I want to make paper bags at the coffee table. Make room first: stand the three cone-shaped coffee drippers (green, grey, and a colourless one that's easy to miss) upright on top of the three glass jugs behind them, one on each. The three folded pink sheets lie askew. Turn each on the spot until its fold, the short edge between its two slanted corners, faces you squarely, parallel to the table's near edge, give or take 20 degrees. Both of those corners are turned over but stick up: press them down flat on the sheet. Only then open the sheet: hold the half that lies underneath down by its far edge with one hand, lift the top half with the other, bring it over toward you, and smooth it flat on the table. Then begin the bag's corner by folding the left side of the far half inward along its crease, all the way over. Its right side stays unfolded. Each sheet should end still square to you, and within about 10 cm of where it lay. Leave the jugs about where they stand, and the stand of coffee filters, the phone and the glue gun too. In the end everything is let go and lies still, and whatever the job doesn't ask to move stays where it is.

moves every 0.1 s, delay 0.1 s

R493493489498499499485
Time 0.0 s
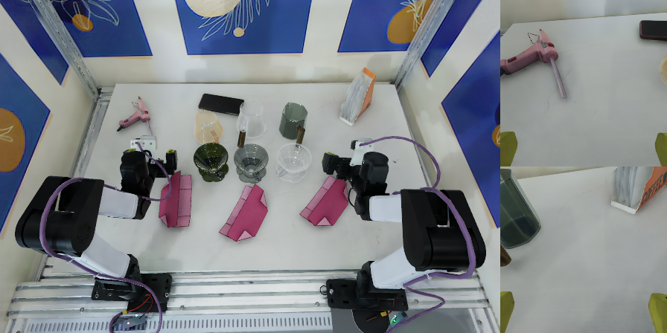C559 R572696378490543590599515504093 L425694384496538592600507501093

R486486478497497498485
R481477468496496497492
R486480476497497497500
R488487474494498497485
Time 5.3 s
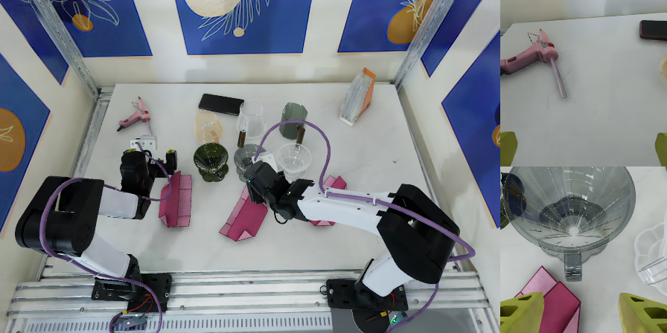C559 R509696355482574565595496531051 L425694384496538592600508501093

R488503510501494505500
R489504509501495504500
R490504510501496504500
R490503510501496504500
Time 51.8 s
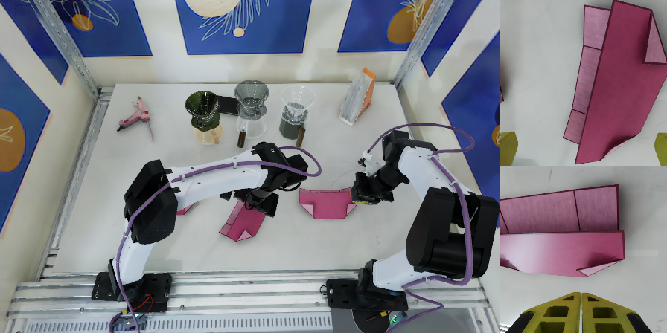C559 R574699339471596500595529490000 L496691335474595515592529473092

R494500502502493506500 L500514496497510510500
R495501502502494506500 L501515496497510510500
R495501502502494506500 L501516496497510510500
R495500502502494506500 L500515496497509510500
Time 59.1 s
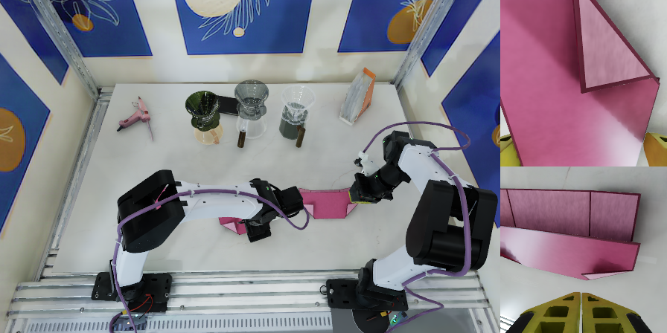C559 R573700340466594498594534502000 L500710332487595529527531409077

L497495502491523496500
L497496502492521496500
L495497501493518497500
L496496500494513498500
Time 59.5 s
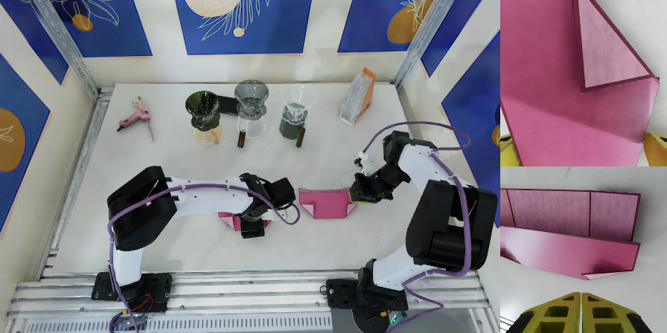C559 R573700340466594498594534502000 L499711334494597524510524403077

L496495499496509498500
L495495498497506499500
L495495498497505499500
L495495498497504499500
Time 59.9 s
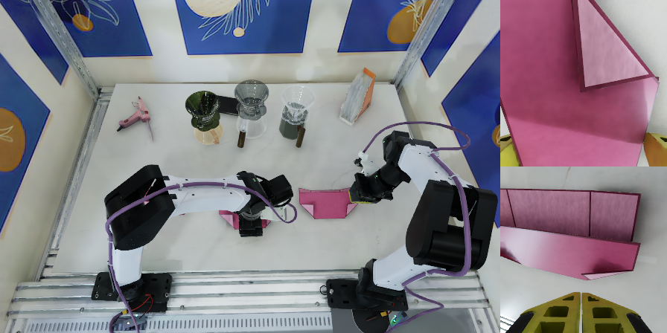C559 R573700340466594498594534502000 L500711334497597522504522403077

L494495498497503499500
L494495498497503499500
L494495498497503499500
R499500497 L491495496498503499515
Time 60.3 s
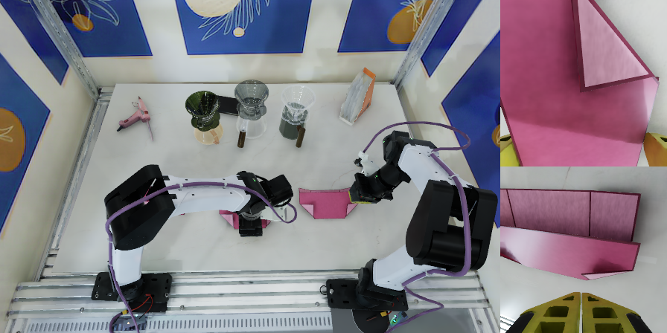C559 R573700340466594498594534502000 L500711334497597522503522403077

R498500493 L488496495498503499515
R497481493 L487476493497502499509
R496463493 L487457492497502500500
R494461500501501501500 L487451494496499499481
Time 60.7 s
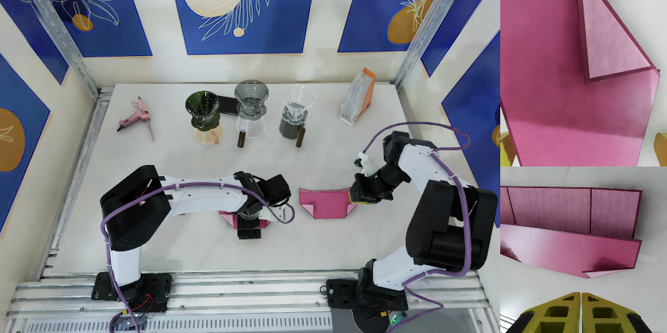C559 R573698339466594497594534501000 L498710334496598522503522402091

R491468506 L492446499497496495481
R476484504499501503500 L489449503496490491460
R463492504498501504500 L480455503495485491460
R463495505498502505500 L479461502495485491472
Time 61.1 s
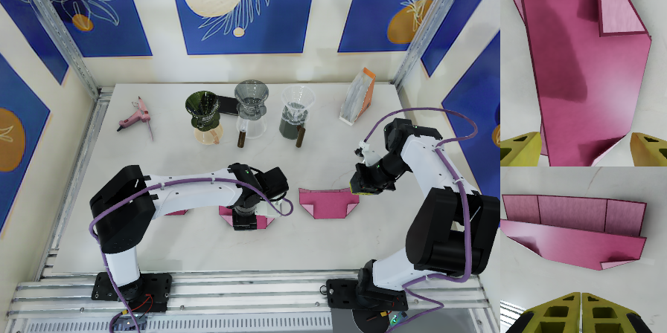C559 R570690342467594499594533504000 L494702333495598519507519402049

R460495507499504506500 L480465500495485491470
R457496509500505507500 L480470499495485491476
R452497512501506507500 L477473499494484491489
R463497512502505507500 L481477497495488492500
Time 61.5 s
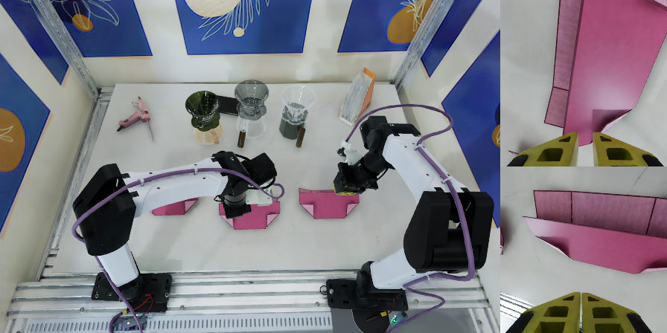C559 R558689341465594495594535505000 L489696336497599515522515404008

R463497514502506507500 L479479496495488492492
R460498514502506508500 L478481496495487492492
R451498515503505508500 L474481497495485492500
R461497513503504508500 L481481497497489492500
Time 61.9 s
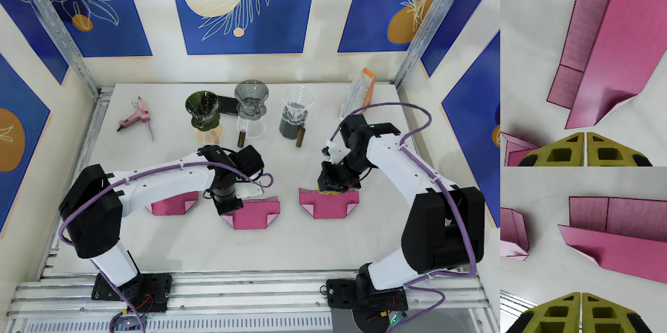C559 R547689342463593495593537504000 L483695336499599511535511407000

R462496515503505508500 L481482496497489492500
R459496516503505508500 L479484496496488491500
R450496516503504509500 L474484498495485491500
R459496513502504509500 L481484498497489492500
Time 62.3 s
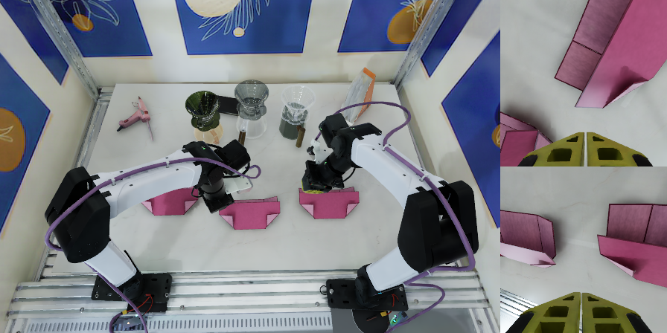C559 R536690343461592495592539503000 L476694337501600508547506412000

R460496514502505509500 L483484497497489491500
R457495514502505509500 L481485495497489491500
R448495514503504509500 L475485497496485490500
R458495512503503509500 L482484497498489491500
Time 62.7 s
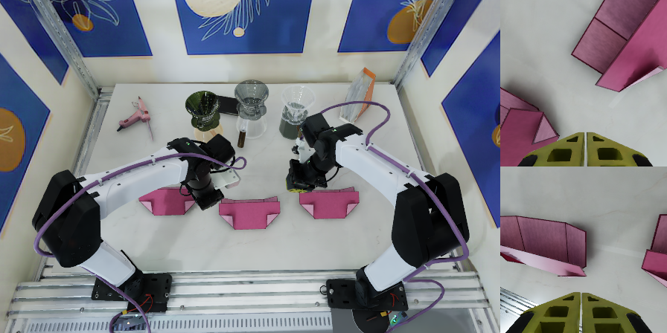C559 R525690344458591495591542502000 L470694338503600505558502418000

R459495513502504509500 L483484496497489491500
R457495514502504509500 L482485495497489491500
R448495515502503510500 L476486496496486491500
R442495512503502510500 L474486496496485491500
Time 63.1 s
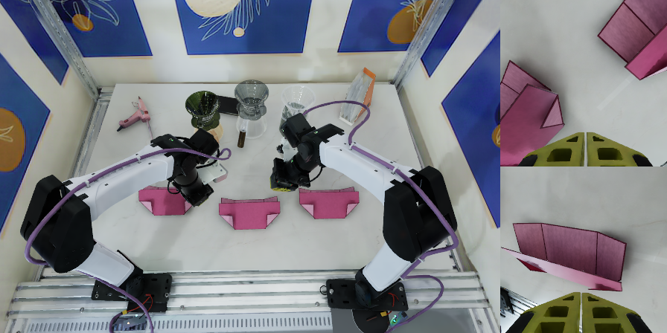C559 R514690345455589495589545501000 L463693339507600503568497427000

R443495513502503510500 L475486496496485490500
R444494514502503510500 L476486495496485490500
R444494514502503511500 L476486495497486490500
R444495513502503511500 L477486495497486490500
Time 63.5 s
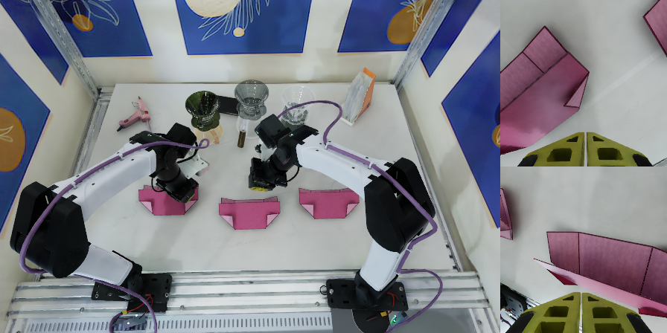C559 R499691346452588495588548502000 L454693341511599500579491440000

R445495512502503510500 L478486494497486490500
R444494512502503510500 L479487495497486490500
R443494512502503510500 L479487495497487490500
R444494512502503510500 L480488496497487490500
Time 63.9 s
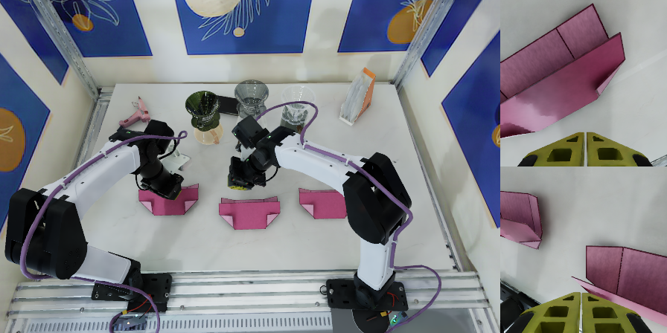C559 R484691347448585495585552502000 L445693342516599498588485455000

R445496512502503510500 L480490496497487490500
R445497512502503510500 L481493496497488490500
R446497512502503510500 L483495496497488490500
R446498511502503509500 L483499496497488490500
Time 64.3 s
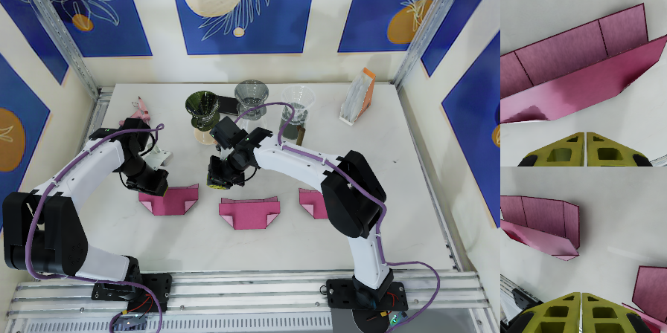C559 R469692348444583495583556501000 L436693344521598499594479472000

R446500510503502508500 L484503497496488490500
R448501510503502508500 L485505498497489491500
R454502510503503506500 L489504499499491491500
R461502511503503505500 L493501500501493492500
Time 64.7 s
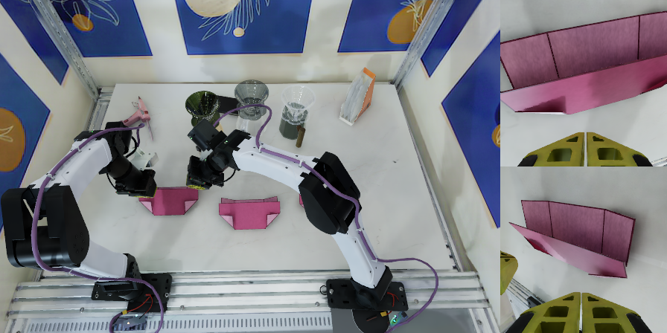C559 R455693349440580495580560501000 L429696343526597496596474489000

R467500512503503504500 L495500502502495492500
R474500510502503503500 L497499503503496493500
R480503507501503502500 L498498503504497494500
R484505505 L500497502504498494500
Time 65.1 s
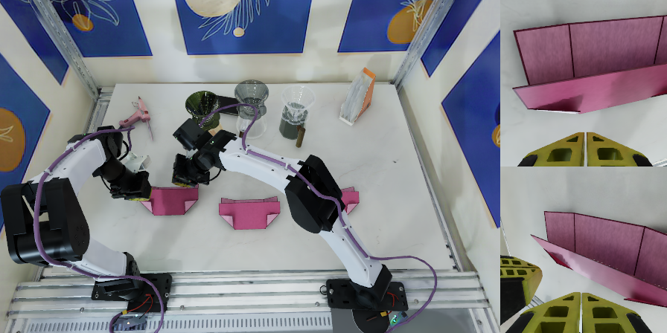C559 R445693351438578497578562502000 L426699343529596495596471498000

R485506504 L500496503504498494500
R485505504 L500496503504498494500
R486505504 L500496503504498495500
R486505504 L500496502504498495500
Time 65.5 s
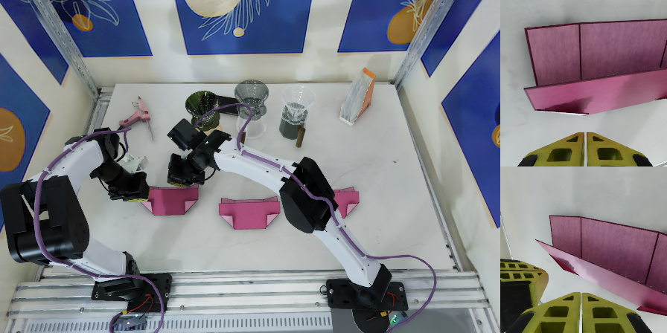C559 R442693351438578497578562501000 L424700343530595495595470501000

R488505503 L501495502504499495500
R491504503 L502494502504499495500
R493504503 L503493503504500495500
R494503504 L504493503505500495500
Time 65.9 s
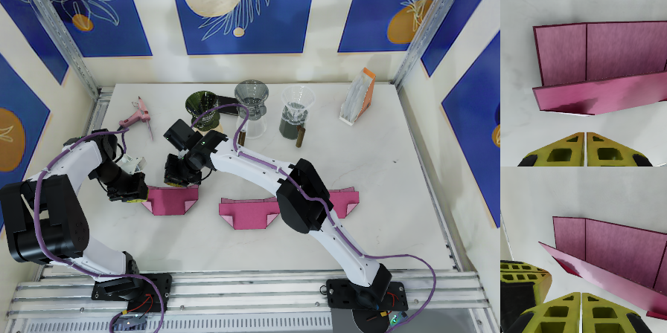C559 R440694351438578497578562501000 L423700342531595496595469503000

R493504504 L504493503505500496500
R494504504 L504493503505501496500
R494503504 L503493502504501497500
R494500503 L502493502504501498500
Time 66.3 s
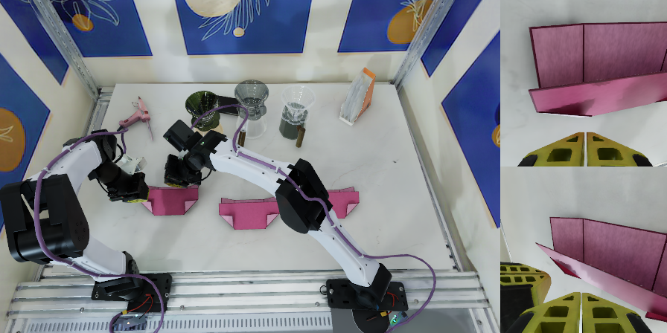C559 R440695351439579497579561500000 L424700343533594496594467503000

R494497503502500503500 L501494502504501499500
R495495503502500503500 L501495501
R496496503 L500498500
R498497502
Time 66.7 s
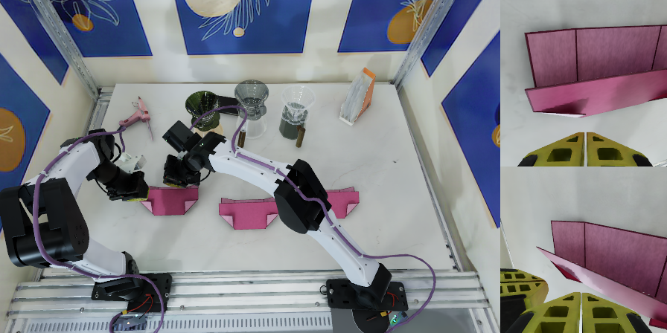C559 R439695352438578498578562500000 L424699343535594499594465501000

R499498501
hold
R501502499
R501502499
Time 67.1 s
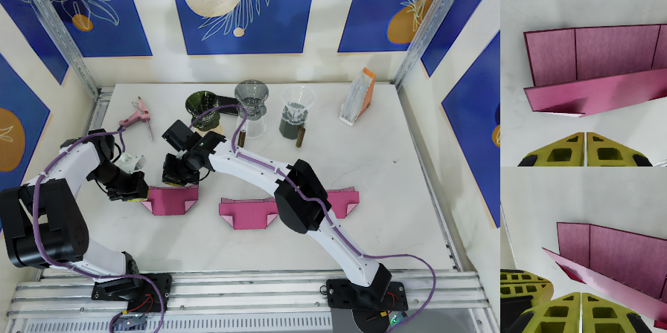C559 R438694352437577499577563501000 L424699343535594499594465501000

R501502499
R501502499
R501502499
R501502499
R501502499
R501502499
R501502499
R501502499
R501502499
R501502499
R495515500 L499500501
R489528500 L499500503
R490538500 L499506504
R495540501 L498513506
R499534503 L498519506
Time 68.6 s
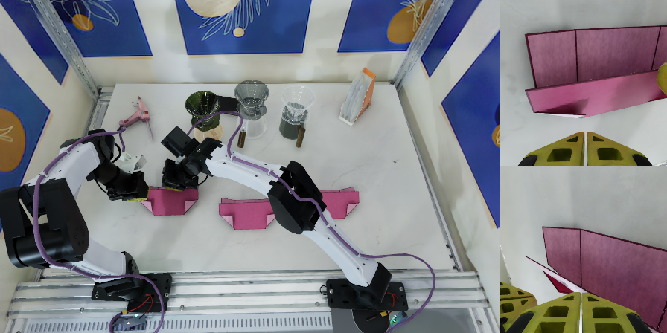C559 R437703352438578498578562500000 L424699344534594500594466500000

R499529506 L498524505
R500523506 L499529505
R501520504 L499533507
R502513503 L500532501
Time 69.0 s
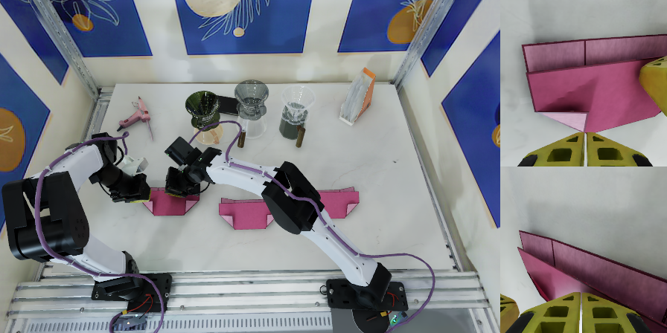C559 R437711351437578498578563501000 L424705344535594500594465501000

R501507503 L501529495
R503505501 L501519496
R506505499 L500511500
R510490498 L499506503
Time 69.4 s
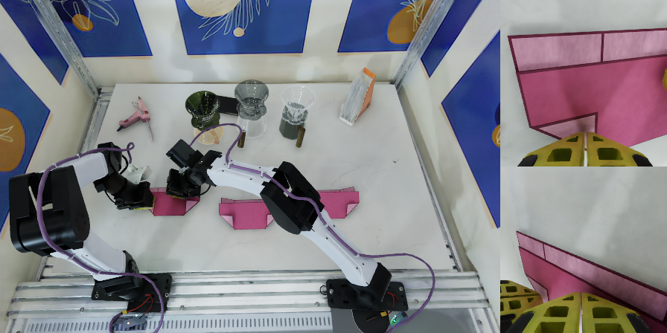C559 R436713352436577499577564502000 L425712342535594499594465501000

R515475496 L499506502
R516473496498500497500 L499506502
R527474490498501490500 L500506502
R537474485499501484500 L499506502
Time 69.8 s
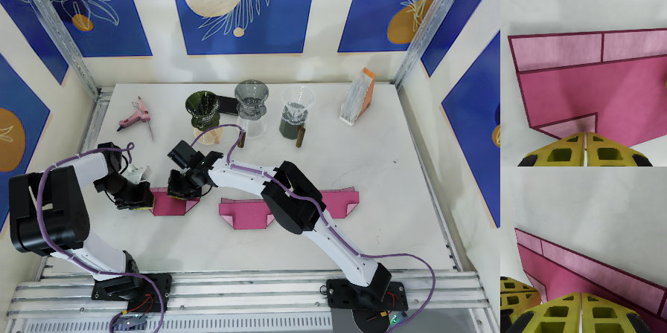C559 R438713350437578498578563501000 L425712342535594499594465501000

R542472482500500478500 L499506502
R543472480501500475500 L499506502
R535478483501499476500 L499506501
R523479486502499480500 L499505501
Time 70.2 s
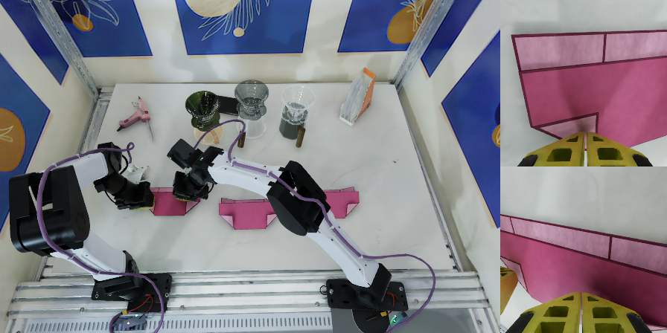C559 R447711346452588497588548499000 L425712343535594499594465501000

R514491492502499486500 L499505501
R512513495501499488500 L499505501
R517534495498499488500 L499506501
R518539495498500490500 L499505501
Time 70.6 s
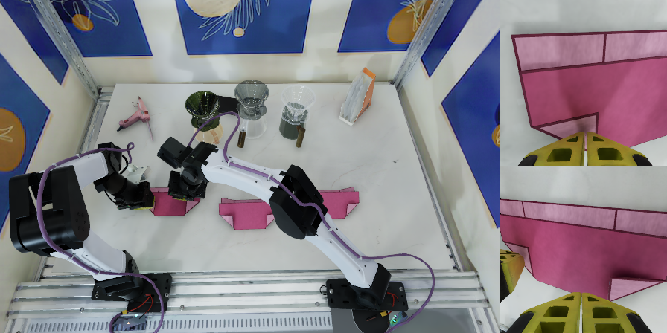C559 R447706344460592500591540501000 L425712343535594499594465501000

R520528493498499492500 L499505501
R518515493500499496500 L499505501
R513494494500499497500 L500503496
R510479494500499496500 L501501491
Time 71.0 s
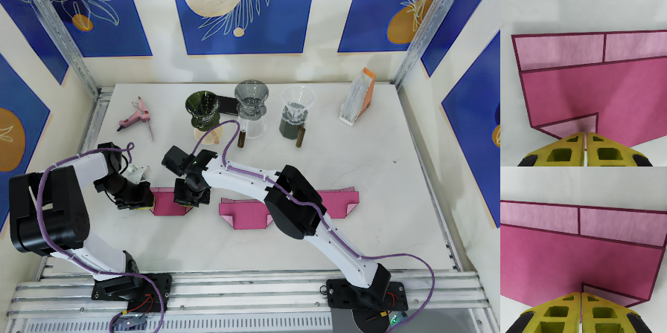C559 R450713343463593499593537500000 L425712343535594500594465501000

R509476495499499495500 L502501490
R505460497497499499500 L502481488497500499500
R500449499495498505500 L502460486494500498500
R500453503492498508500 L503448491491501497500
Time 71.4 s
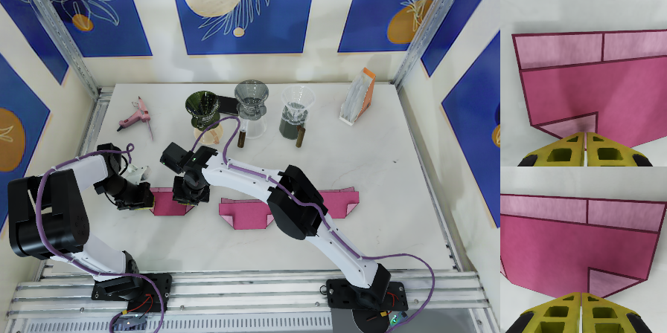C559 R450707343463593499593537501000 L425711342535594501594465501000

R500460503489497511500 L503441499491502497500
R502471509487497513500 L510454504485503496500
R502477512485496516500 L518468501477504495500
R499482514485495517500 L524483502471504495500
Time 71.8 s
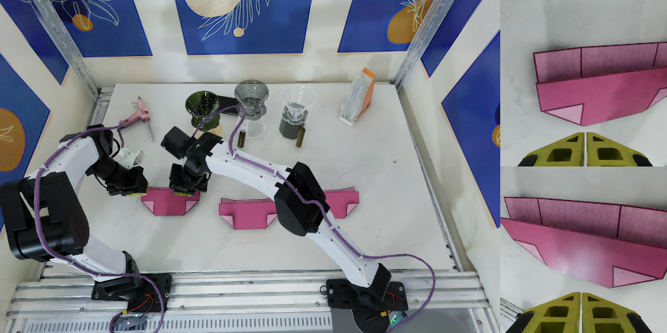C559 R448698346453588493588547498000 L424697348536593498593464501000

R495484513487495518500 L526488502472503496500
R492488511489494517500 L523487501475502497500
R492490504492494513500 L516486495480500498500
R493494503494495511500 L512489492484499498500
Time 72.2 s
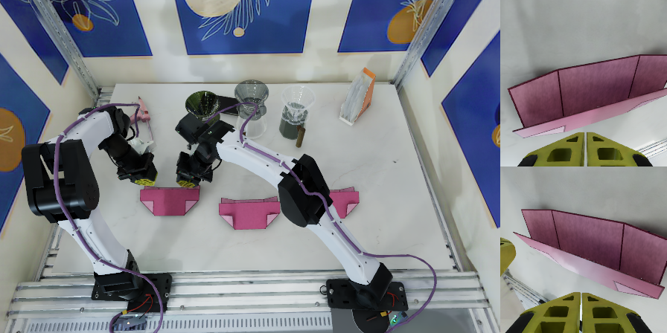C559 R448697352443580483582557492000 L429698355537590479593462502000

R496495503496496510500 L510492490486499498500
R498496505497496509500 L510494493488499498500
R501501506497497507500 L510495495489499498500
R502501506497497506500 L511494496490499498500
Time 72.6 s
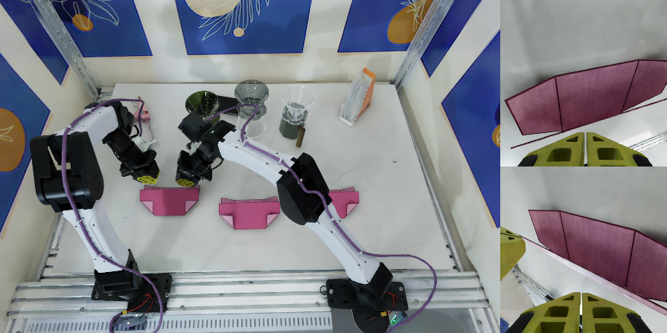C559 R447697353438576480578562492000 L429699356538589473592462505000

R502504505496497506500 L510494496490499498500
R503507503496497505500 L511494496490499498500
R503507503496497505500 L510493494490499498500
R503505501496497504500 L510491492491499498500
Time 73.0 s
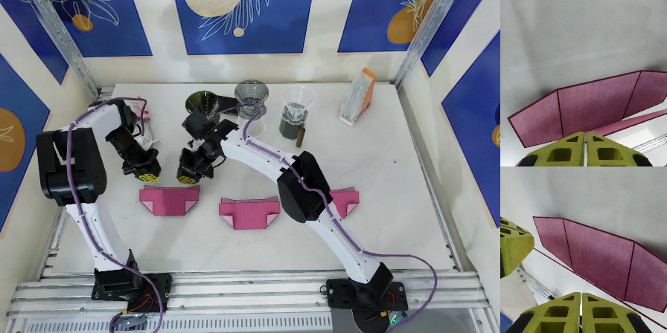C559 R447698355436574479576564491000 L430701359538588472593462505000

R502501500497497504500 L510489490491499498500
R501500499497497503500 L510488489492499498500
R501499498497497503500 L510488489492499498500
R502499498497498502500 L510488489492499498500
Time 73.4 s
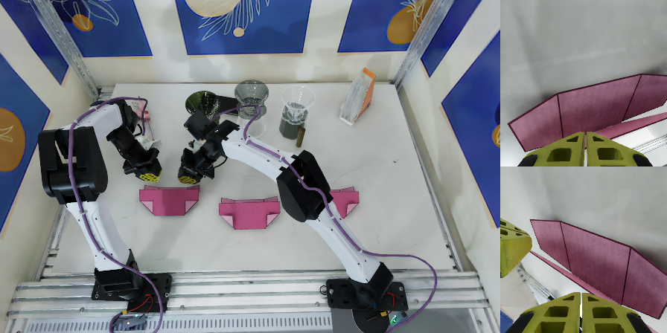C559 R447699356435573478576565491000 L430701359538588471593462506000

R502498499498498503500 L508490489492499498500
R502498499498498502500 L506492489493499499500
R502499499 L503495490494499499500
R501498499 L501497493496500500500
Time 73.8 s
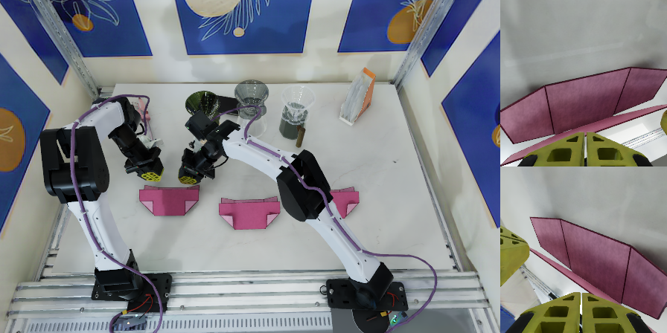C559 R448699356434571476574566491000 L432699358539586468592462508000

L500498496
hold
hold
hold
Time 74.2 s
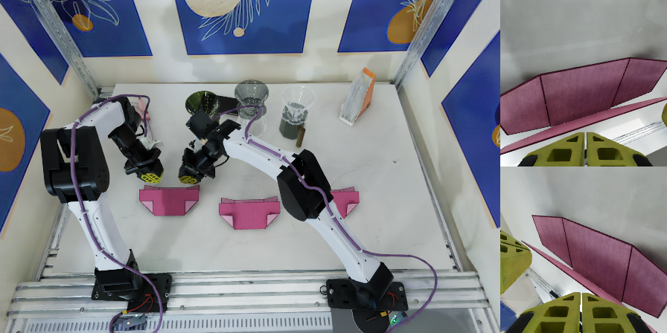C559 R448699356433570476574567492000 L432698356539585465592461509000

hold
hold
hold
hold
